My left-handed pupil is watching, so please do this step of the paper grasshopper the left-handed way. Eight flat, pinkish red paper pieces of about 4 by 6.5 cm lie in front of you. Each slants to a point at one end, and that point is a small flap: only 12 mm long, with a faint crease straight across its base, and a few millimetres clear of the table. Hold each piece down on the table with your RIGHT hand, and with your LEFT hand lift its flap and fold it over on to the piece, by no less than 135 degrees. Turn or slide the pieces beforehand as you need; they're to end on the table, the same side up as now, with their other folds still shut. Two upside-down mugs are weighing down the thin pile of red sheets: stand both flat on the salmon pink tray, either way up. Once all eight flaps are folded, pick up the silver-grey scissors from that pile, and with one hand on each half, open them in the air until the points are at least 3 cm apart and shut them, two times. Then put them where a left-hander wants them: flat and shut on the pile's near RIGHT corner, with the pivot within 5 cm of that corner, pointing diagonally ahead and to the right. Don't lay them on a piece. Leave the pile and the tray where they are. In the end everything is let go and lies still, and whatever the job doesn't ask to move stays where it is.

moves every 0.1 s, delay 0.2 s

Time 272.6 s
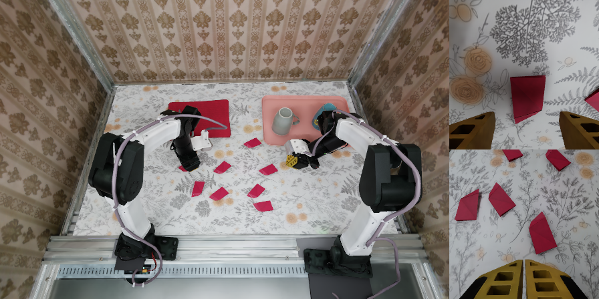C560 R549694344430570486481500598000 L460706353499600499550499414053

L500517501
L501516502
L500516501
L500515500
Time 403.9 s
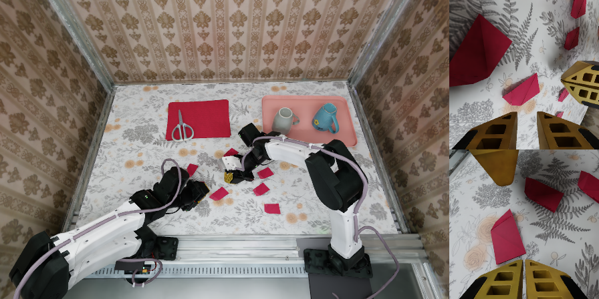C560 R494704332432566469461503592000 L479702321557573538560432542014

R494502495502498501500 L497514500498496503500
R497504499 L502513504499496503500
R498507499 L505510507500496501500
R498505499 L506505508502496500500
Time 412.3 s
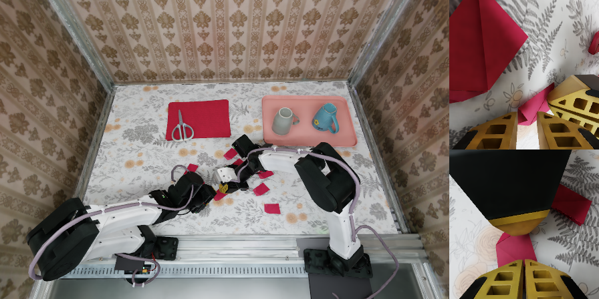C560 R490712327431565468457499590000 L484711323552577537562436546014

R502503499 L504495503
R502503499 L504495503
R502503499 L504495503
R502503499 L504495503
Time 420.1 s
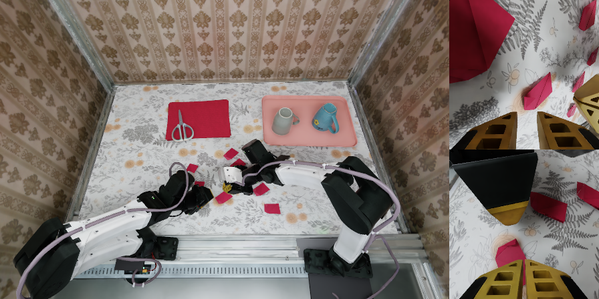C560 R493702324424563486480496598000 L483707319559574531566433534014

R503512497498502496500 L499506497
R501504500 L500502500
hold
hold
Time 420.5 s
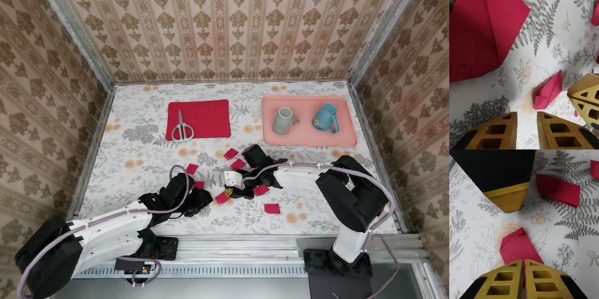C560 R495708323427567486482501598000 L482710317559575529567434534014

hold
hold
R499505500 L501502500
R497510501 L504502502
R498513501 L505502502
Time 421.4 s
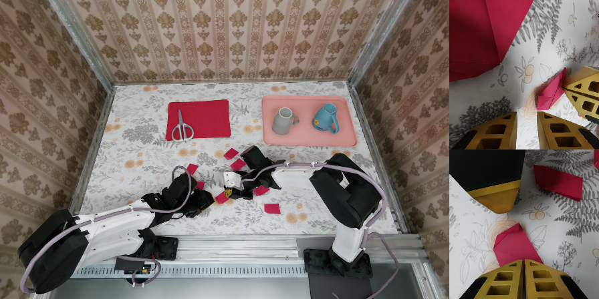C560 R494711323427567486482500598000 L483712316559576527569435533014

R502506498 L507495508
R502507497 L507494509
R503507496 L507493509
R503508496 L508491509
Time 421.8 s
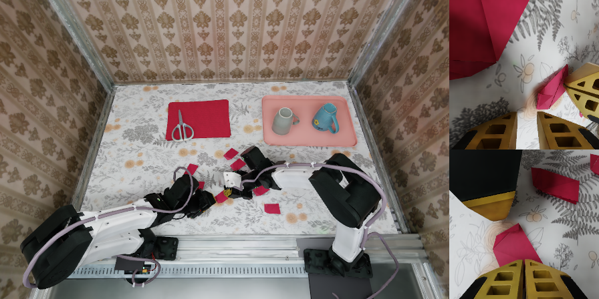C560 R494711324426566488482498598000 L484712316559576527569435533014

R504508495497500499500 L508490509
R503507496497500499500 L508489509
R503507495497500498500 L509489509
R503506496497500498500 L509492509
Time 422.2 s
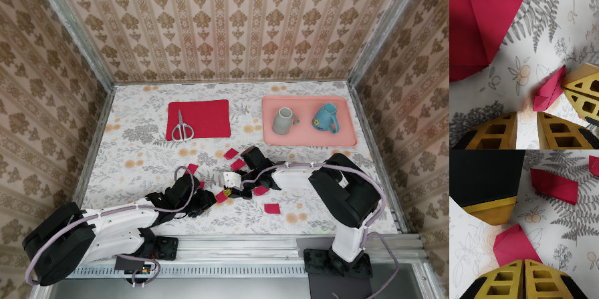C560 R494711324425565488482498598000 L485712317559576527568435533014

R503504496497500498500 L508495508
R503504496497500498500 L507494509
R503504496497499498500 L507492509
R503504496497500498500 L506492508
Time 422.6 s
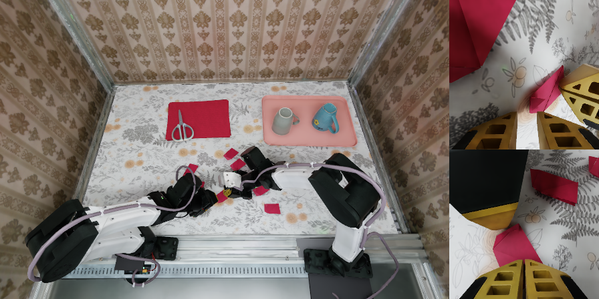C560 R494711324425565488482498598000 L486712317559577527569436534014

R503504496497500498500 L506491508
R503505496497500498500 L505492508
R503505496497500498500 L505492508
R503504496497499498500 L505493506
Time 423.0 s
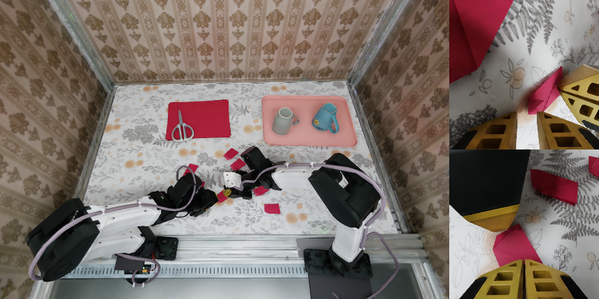C560 R494711324425565488482498598000 L487712318559576527569435534014

R503504496497499498500 L503495504
R503504497497500498500 L500498501
R503503497 L499501500
R503504498 L499501499
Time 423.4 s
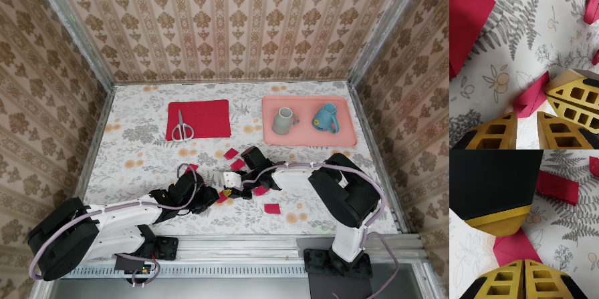C560 R494711324425565488482498598000 L488710320559575529567434533014

R503503498 L499501499
R503503499 L499501499
R503503499 L499501499
R502503499 L499501499
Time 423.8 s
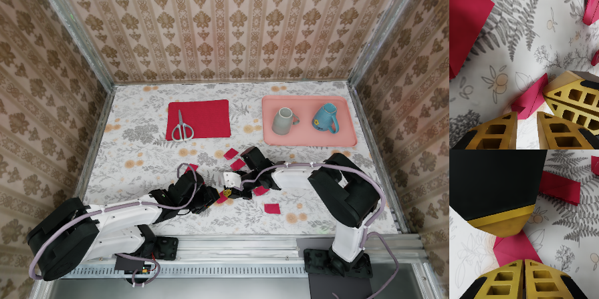C560 R494711324425565487482499598000 L488710320559575529567434534014

R502503500 L499501499
R502503500
R502503500
R502503500
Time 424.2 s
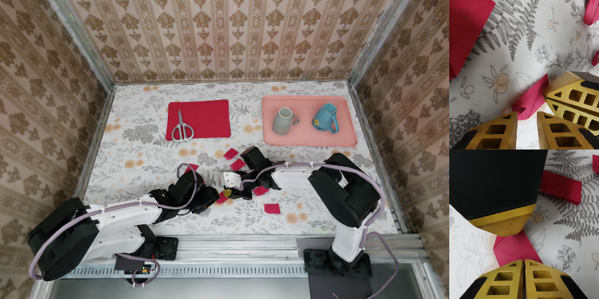C560 R494712323425565486482500598000 L488710320559575529567434534014

R502503500
R502503500
R502503500
R502503500
R502503499
R501502499
R501502499
R502504499 L500499501
R502506499 L500497503
R502504499 L502498504
R502503499 L504499503
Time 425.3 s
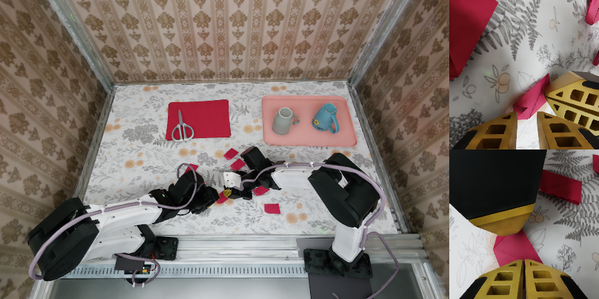C560 R494712323426565486482500598000 L488710319559576529567435534014

R502503499 L503502502
R501503498 L501502501
R501503498 L501500502
R501503498 L501499502
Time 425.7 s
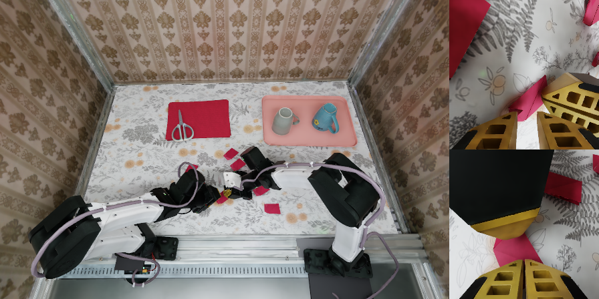C560 R494712323425565486482500598000 L489710320558576528568435534014

R502503499 L502499501
R502503499 L502499501
R502503499 L502499501
R501503499 L501499502
R501503498 L502499502
R502503499 L502499501
R502503499 L501499502
R502503499 L501498501
R501503498 L501498501
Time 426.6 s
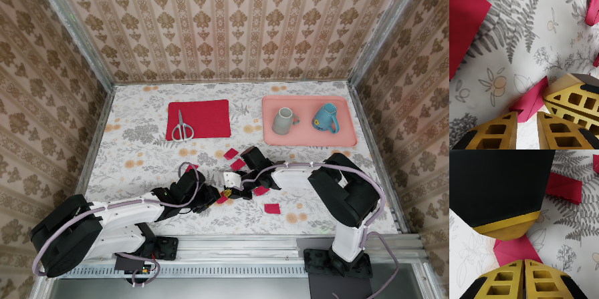C560 R494712323425565486482500598000 L489710320558576528568435535014

R502504498 L502499502
R502505498 L503501502
R502504499 L504503503
R502503499 L504505503
R502503499 L504506503
R501502498 L503507502
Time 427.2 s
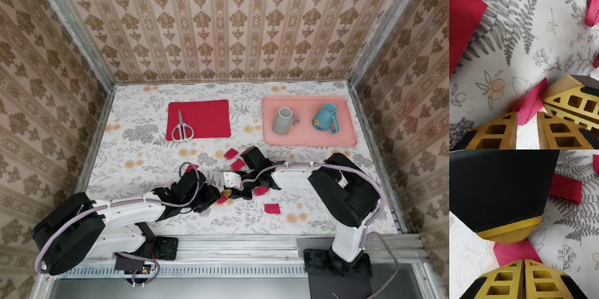C560 R494712324425565486482500598000 L489711321559576529568435534014

R499502497 L502507501
R498501496 L501507500
R497500495 L500507499
R496500494 L500507499498501502500
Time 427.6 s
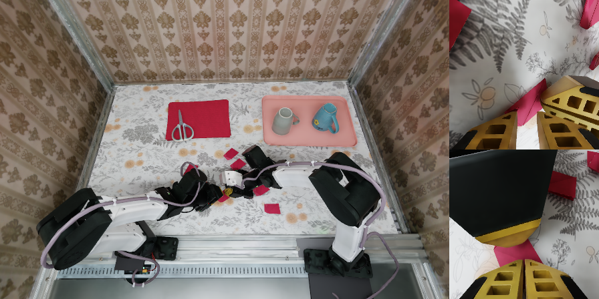C560 R495712325425565487483500599000 L491711322560574530567433533014

R495499494 L499507498498501503500
R495498494 L499508498498501503500
R495494493 L498508497498501503500
R494489493 L497507497498501503500
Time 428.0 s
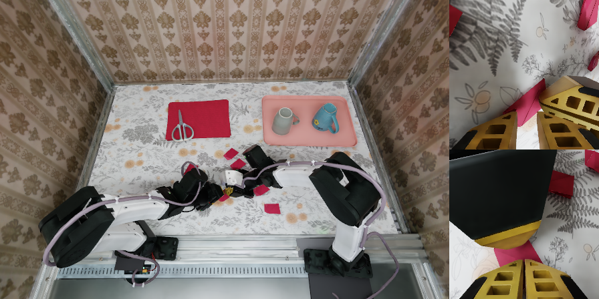C560 R495712325425565487484500599000 L492711323560574530566433533014

R496484494 L497507497498501503500
R497478495 L497506497498501503500
R499475496501497501500 L496506496498501503500
R499472498502497502500 L496505496498501503500
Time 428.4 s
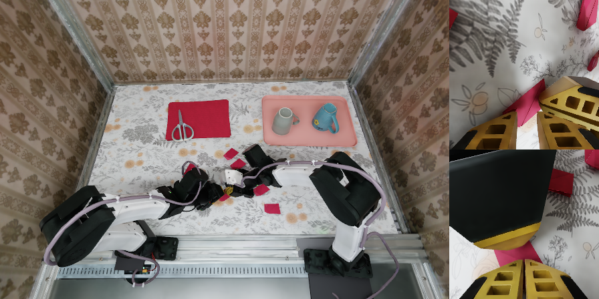C560 R495712325427567487484502599000 L492711323560574530566433533014

R497473500504497504500 L496498496498500503500
R495473502505497505500 L496492497498500503500
R493472504507497507500 L495492497498500503500
R492472506507497507500 L491491495499500503500
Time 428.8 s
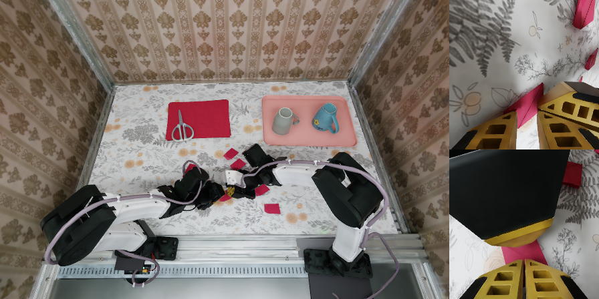C560 R497712324430570484485507599000 L493710323561574529566433533014

R491472507508497508500 L487493492499500503500
R490472507508497508500 L485494491498500503500
R489473508508498508500 L485496491498500503500
R489474510508498509500 L484500491498500504500
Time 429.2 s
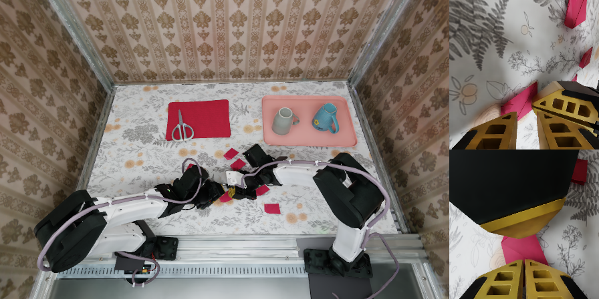C560 R498711322431571482484509598000 L492707323561574529566432533014

R489479509507498508500 L484501491498500504500
R490485508505499507500 L483501491498500504500
R491490507504499505500 L484502492498500504500
R493492506503499504500 L486505492498500504500
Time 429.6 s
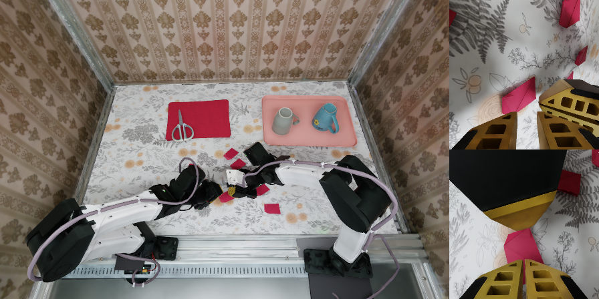C560 R498707323430569484483505598000 L490704322561573530566432533014

R495494504502499503500 L488507492497500504500
R497497502 L489507493497500503500
L490507493498500503500
L491506493498501503500
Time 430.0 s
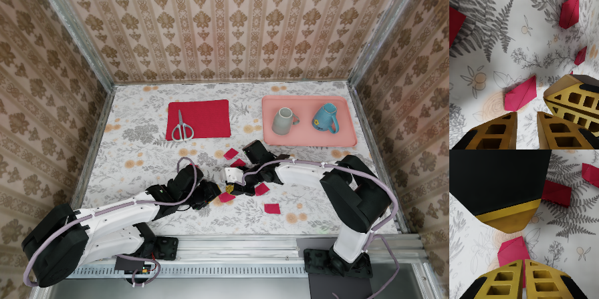C560 R496705325427567486482501598000 L489704322560574530566433533014

L492506493498501503500
L493507494498501503500
L495506496
L498503498
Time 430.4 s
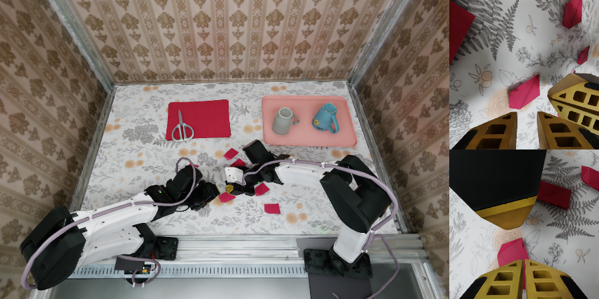C560 R496705325427566486481501598000 L488704321559575529567434533014

hold
hold
hold
hold
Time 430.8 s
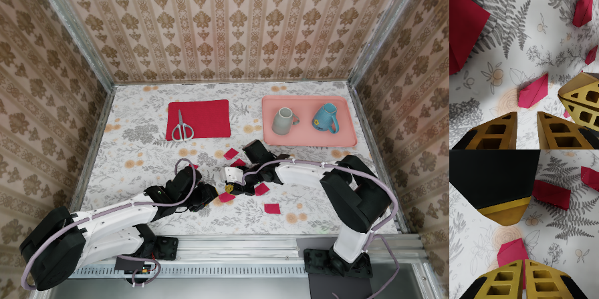C560 R495705325426566486481501598000 L487706320558576528569436534014

R491496503499493500500 L491493499500492499500
R481491506499486500500 L481487497500485499500
R470496509498479499500 L467490496500478499500
R469511502495476496500 L456499495498473502500
R484524488492481493500 L463510495496479505500
R485526482490480491500 L461514495495478506500
